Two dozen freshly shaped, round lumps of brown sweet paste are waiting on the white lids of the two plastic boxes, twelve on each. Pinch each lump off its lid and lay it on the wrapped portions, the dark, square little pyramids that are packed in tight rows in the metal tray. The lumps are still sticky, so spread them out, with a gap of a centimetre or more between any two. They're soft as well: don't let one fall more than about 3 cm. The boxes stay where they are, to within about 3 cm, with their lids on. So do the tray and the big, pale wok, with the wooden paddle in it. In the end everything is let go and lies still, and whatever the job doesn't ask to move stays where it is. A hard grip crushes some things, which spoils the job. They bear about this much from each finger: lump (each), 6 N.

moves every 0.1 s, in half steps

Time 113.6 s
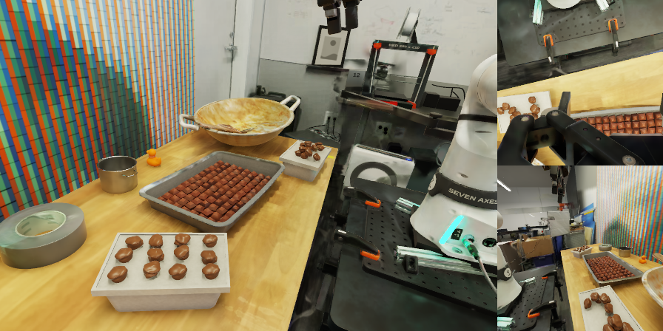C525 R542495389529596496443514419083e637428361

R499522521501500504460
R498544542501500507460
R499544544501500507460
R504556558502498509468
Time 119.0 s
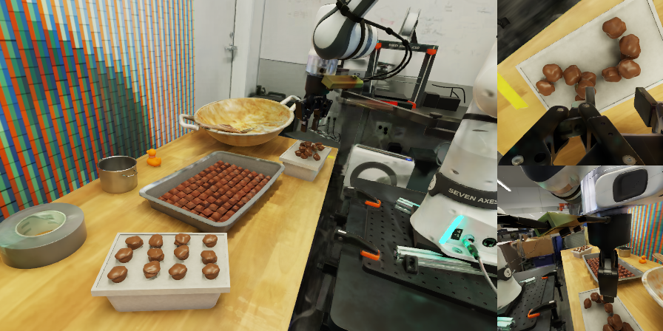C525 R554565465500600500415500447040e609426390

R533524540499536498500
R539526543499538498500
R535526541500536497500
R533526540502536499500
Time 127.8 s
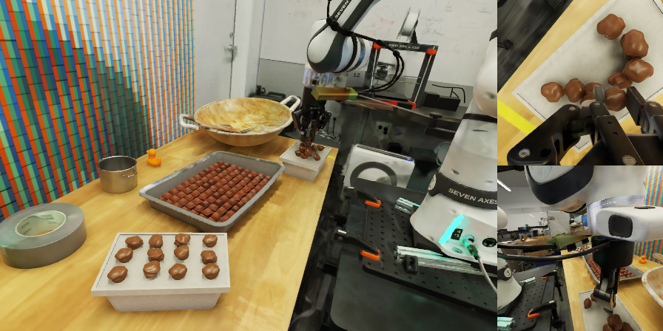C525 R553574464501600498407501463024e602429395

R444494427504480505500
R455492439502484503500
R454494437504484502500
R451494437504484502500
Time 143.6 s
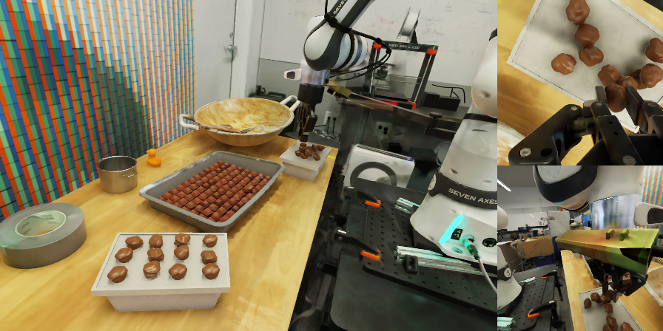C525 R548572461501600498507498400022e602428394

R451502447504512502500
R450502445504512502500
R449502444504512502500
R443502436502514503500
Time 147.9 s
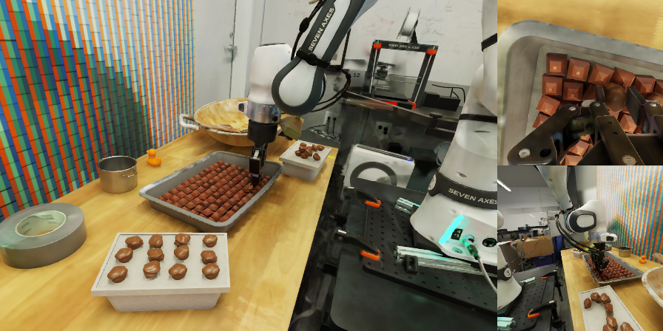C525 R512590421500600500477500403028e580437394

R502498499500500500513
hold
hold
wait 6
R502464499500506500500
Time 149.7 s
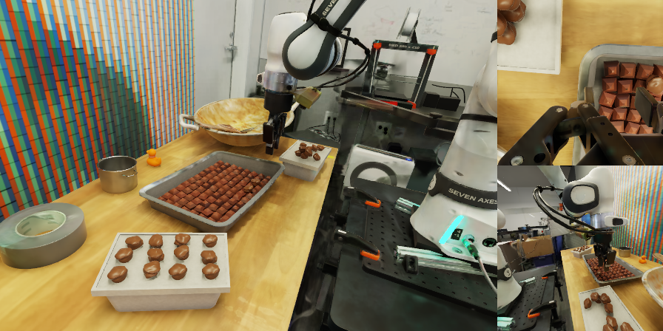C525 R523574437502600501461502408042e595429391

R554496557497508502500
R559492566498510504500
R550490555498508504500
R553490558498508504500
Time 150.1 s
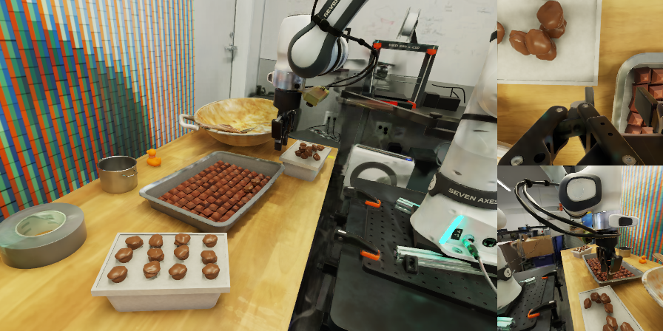C525 R530574447502600501455502410042e597429393

R554490560496508505500
R559490566496508505500
R549490556496506505500
R548490559498508504500
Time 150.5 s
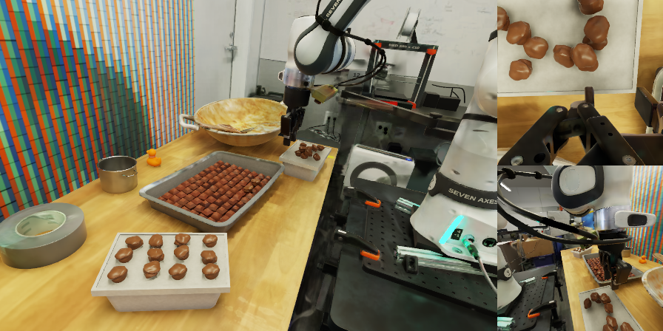C525 R538573456502600501451502413042e599429394

R548492562498508504500
R550492568498508504500
R542494561498506504500
R537502557498506504500
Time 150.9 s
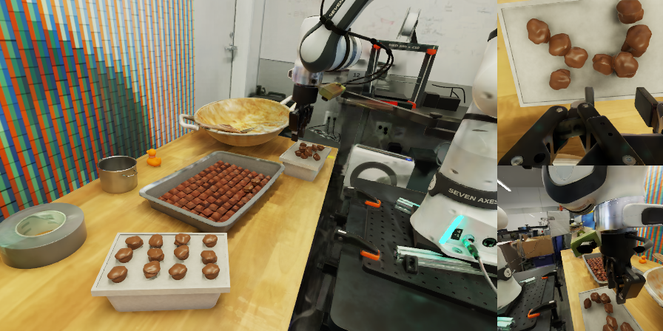C525 R546572465502600501446502416042e600429396

R528508549498506504500
R524514544497504502500
R519520541
R515522539497502502500
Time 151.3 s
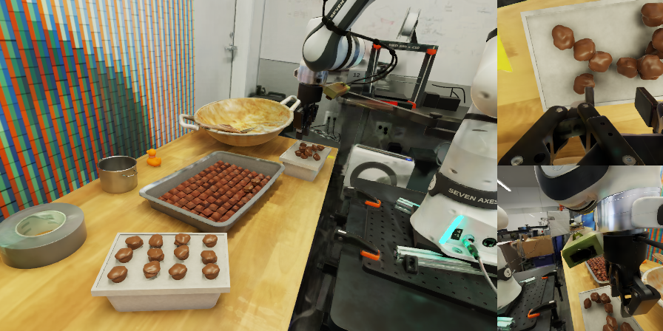C525 R550572470502600501443502418042e601430398

R511520534
R509518531
R508516529498500504500
R508516529
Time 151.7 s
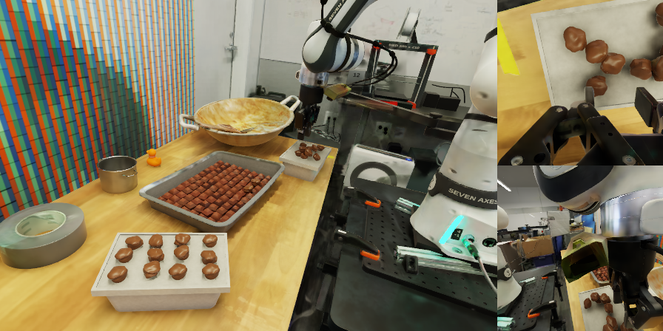C525 R552574473502600500442501418042e600430400

R508516529498502504500
R505514526
R502514522
R499512518
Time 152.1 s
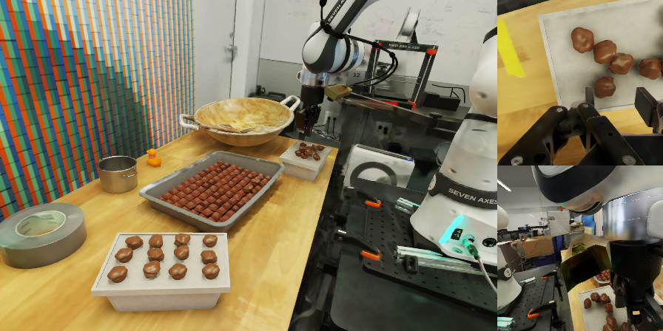C525 R553574474502600500441501419042e600431401

R498510514
R498510514
R498510514
R498510514
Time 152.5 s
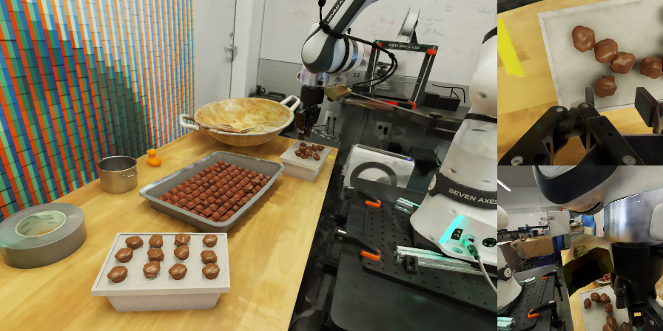C525 R553575475501600499441500419042e599431401

R499508511
R499506508
R498502504
hold
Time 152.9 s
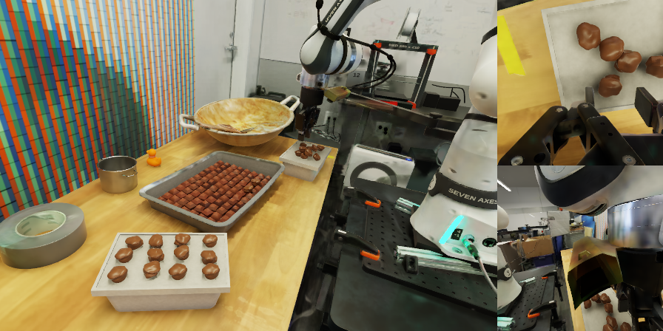C525 R553576476501600499442499419042e598432403

hold
hold
hold
hold
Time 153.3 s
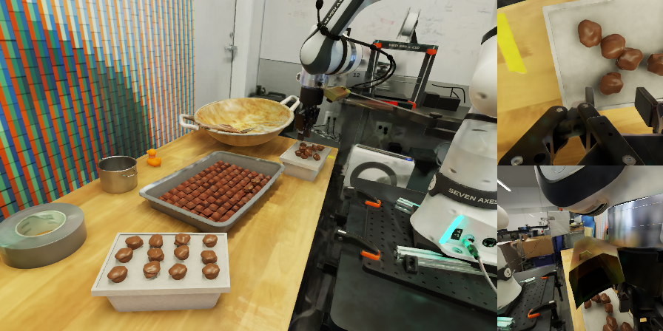C525 R553576477500600499442500419042e598432403

hold
R502500496
R496516501503500500500
R491532505504500502500
R490544503
R492552499
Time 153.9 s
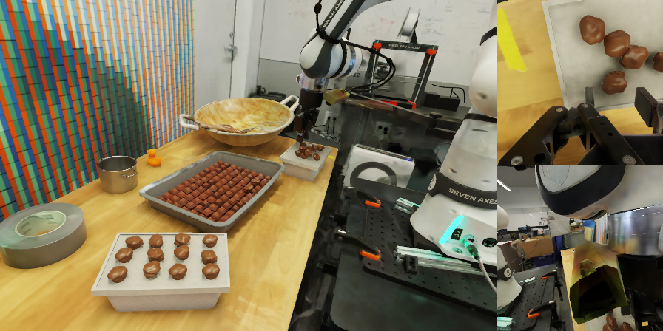C525 R553579478499600501441501419042e597433404

R498542494
R505528491496498498500
R504512492496498498480
R501504494497500500480
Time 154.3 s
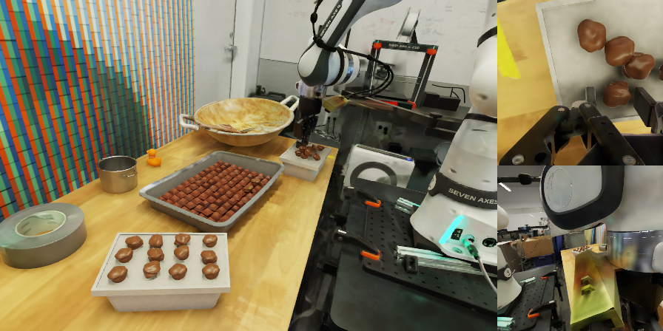C525 R553583477500600501442501419035e594435407

R500500497497500500483
R500500497497500500492
hold
hold
hold
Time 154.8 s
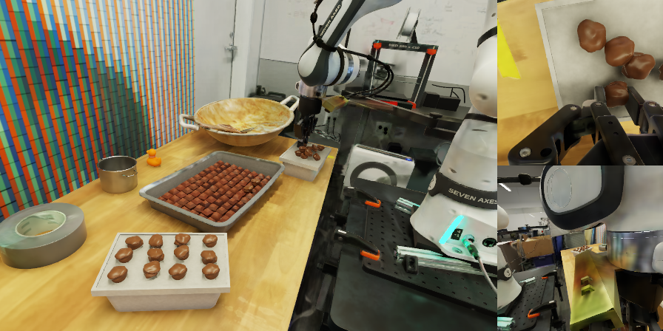C525 R553583477500600501441500419022e594435407

hold
hold
hold
hold
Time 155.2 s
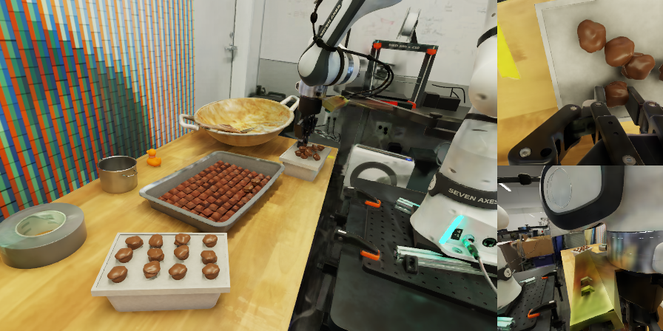C525 R553583477500600500442500419022e595435407

R500480497
R500460497
R499430498
R500404500
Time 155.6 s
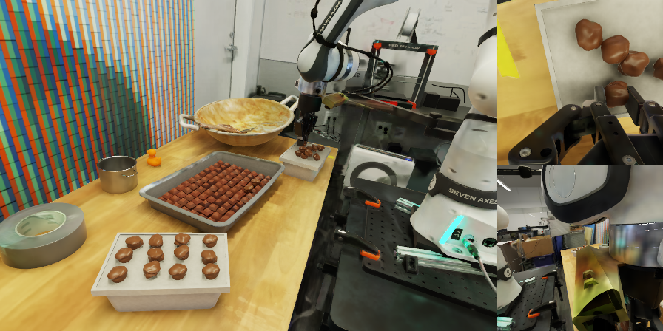C525 R552580476500600498442499419022e596434405

R503416500
R507438499
R512464499
R516484498
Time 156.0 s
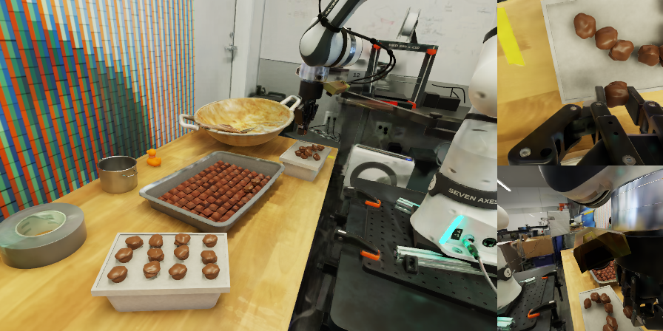C525 R552571477499600498442498418022e600431401

R515494496
R509498495
R502498496
R496498498
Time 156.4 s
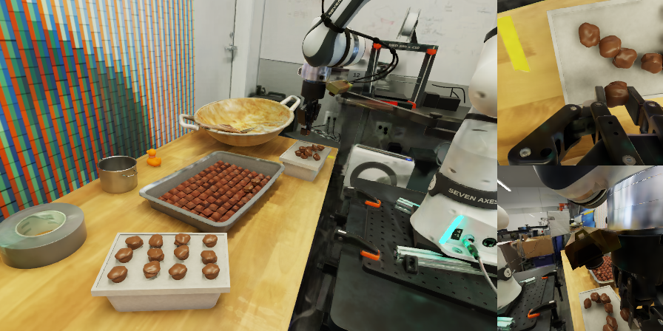C525 R554571476501600499442499419022e601430400

R494498499
R496498501
hold
hold
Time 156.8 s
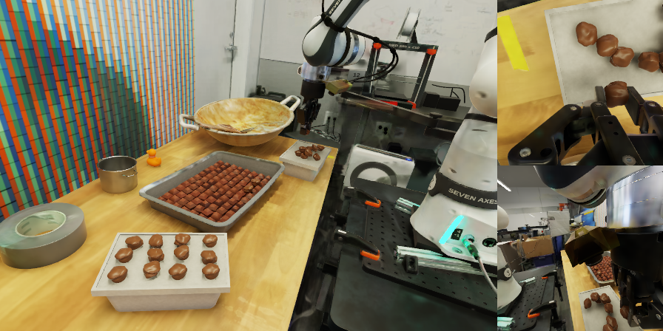C525 R553570476500600499441500419022e601430399

hold
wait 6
R480504478
R460506455500498500500
R456506450
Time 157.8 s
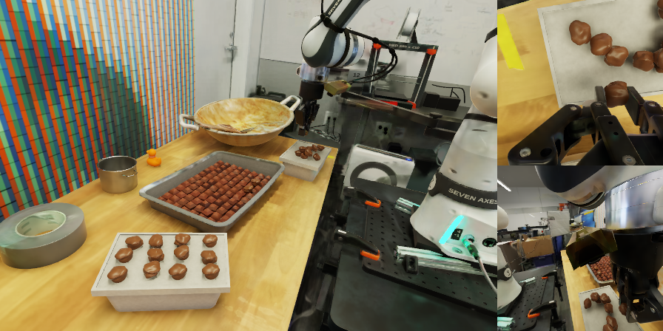C525 R551571473500600499442500419022e600430399

R447506438
R446504433500498500500
R444504427
R455502442
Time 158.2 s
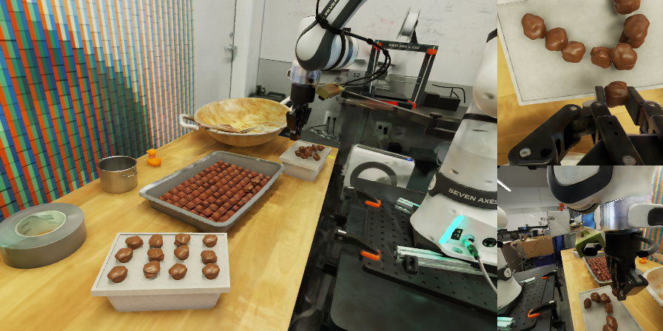C525 R542573464501600499443500418022e599430397

R453502440
R451504437501500502500
R446504430
R453504440
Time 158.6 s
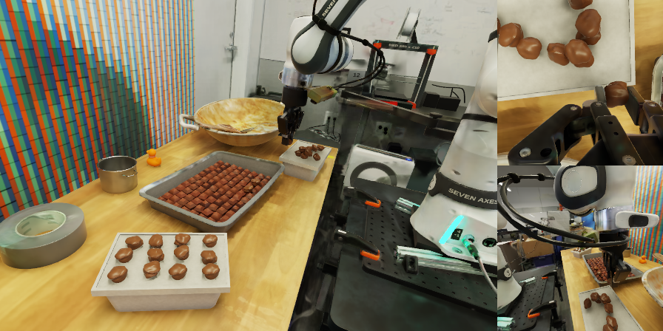C525 R535574454500600500444500417022e597430395

R452504438500498500500
R449504438
R444504432
R453504443
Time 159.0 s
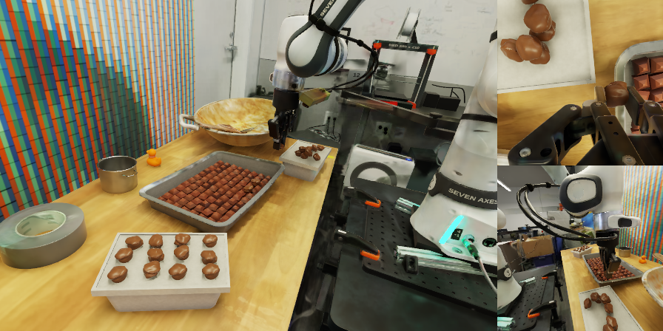C525 R528574446500600500445500417022e596430393

R452516441
R450526442500500500500
R448536439
R455536452
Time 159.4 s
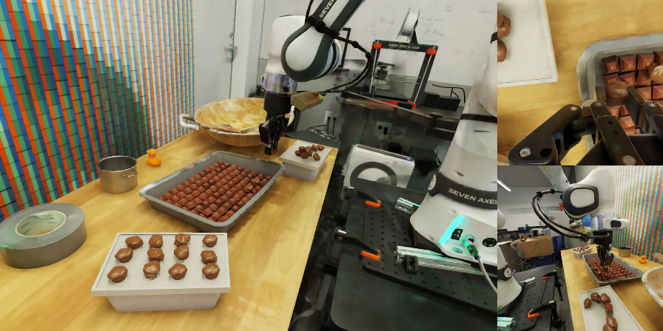C525 R520575436499600500445500416022e593430391

R463552468
R470558488500500500500
R474562500
R477562503
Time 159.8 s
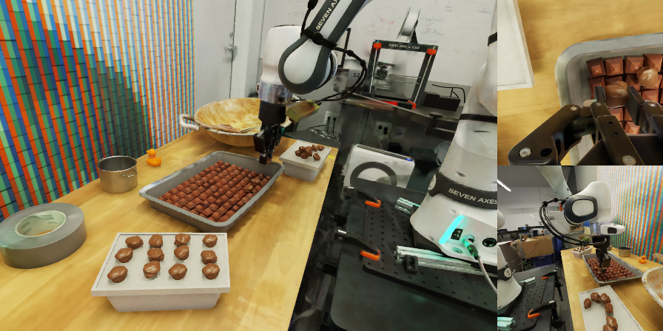C525 R518581432499600501446500416022e589432393

R478550504
R478542504
R481536505
R482534503
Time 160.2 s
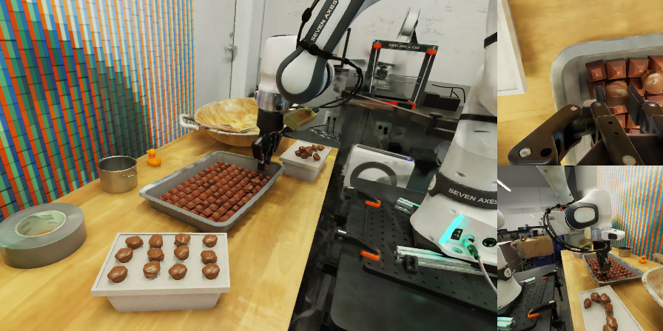C525 R517586432499600501446500416022e585434395

R484534505
R485530504
R491524502
R497520500498502497500
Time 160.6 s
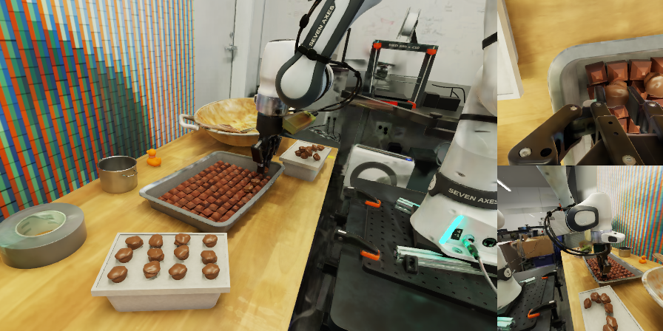C525 R517588432499600501446500416022e583435396

R496516501
R494514499
R494512499
R496512501
R496512501
R494512499
R493512501
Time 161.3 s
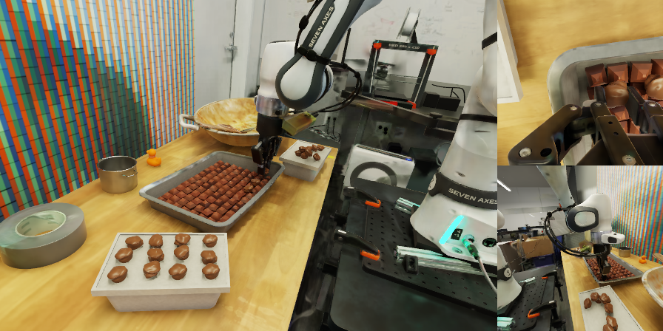C525 R517589432499600501445500416022e583436396

R493510501
R494506502
R496502501
hold
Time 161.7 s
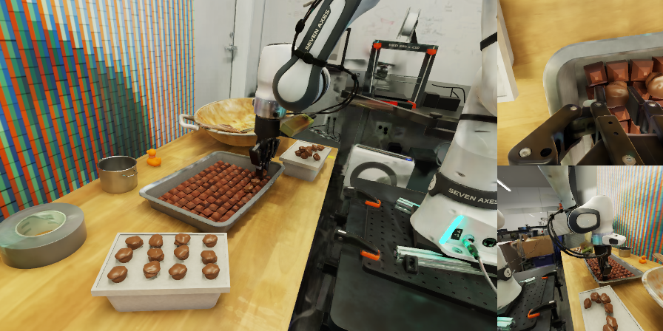C525 R516590432499600500445500416022e581437397

hold
R504496499
R506498498
R506498501
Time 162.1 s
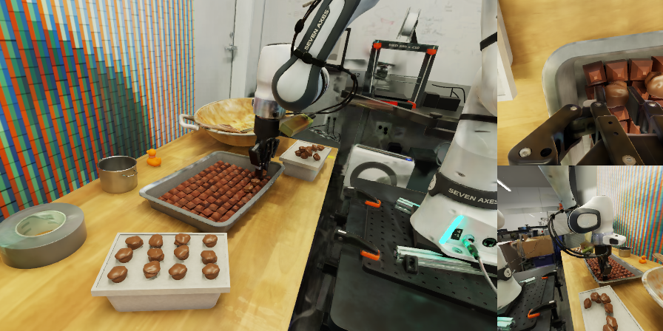C525 R516590432500600500445500416022e581437397

R504496499
R503496500
R503496500
R502496499
R502496499
R502496499
hold
R502496499
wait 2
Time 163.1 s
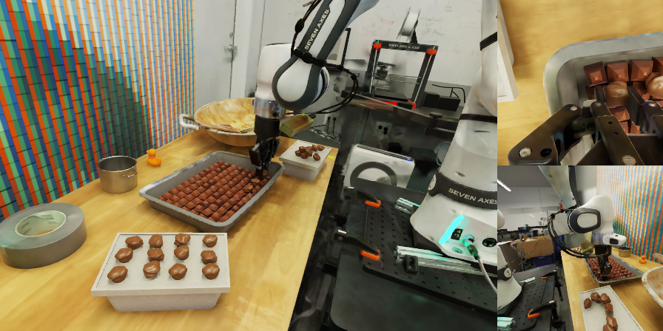C525 R516590432500600500445500416022e581437397

hold
hold
hold
hold
hold
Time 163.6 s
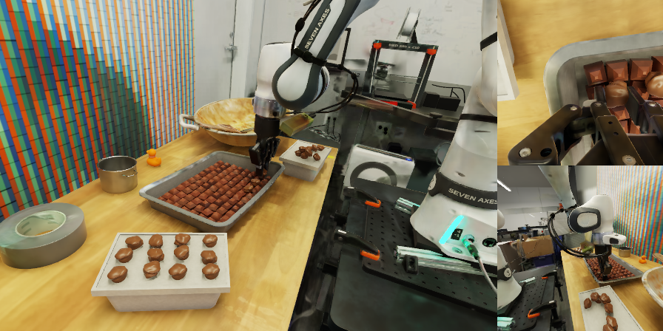C525 R516590432500600500445500416022e582437397

R502500499500500500514
R502500499500500500514
R500500500500500500512
hold
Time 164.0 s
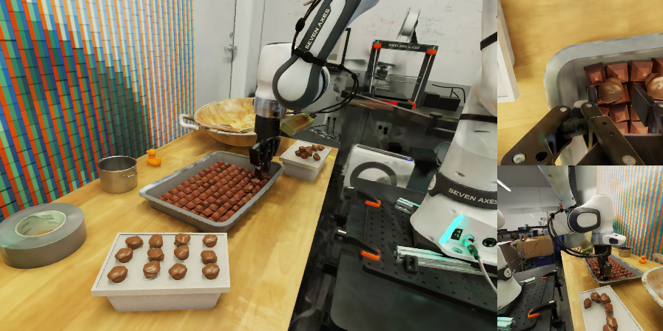C525 R517590432500600500445500416037e582436397

hold
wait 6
R500466500500498500500
R501434502500496500500
R527402515500494500500
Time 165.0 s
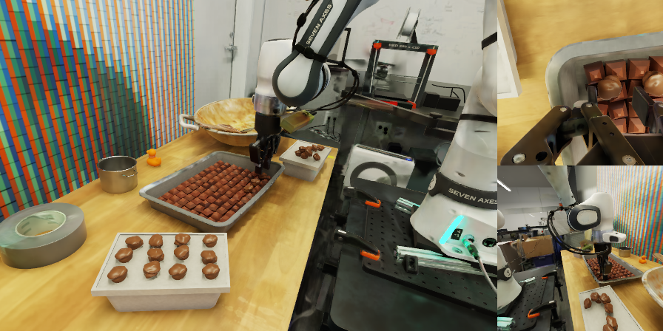C525 R517588432501600500445500416037e583436396

R554382527500492500500
R579402537501490502507
R595430540500492503507
R599458540498492501505
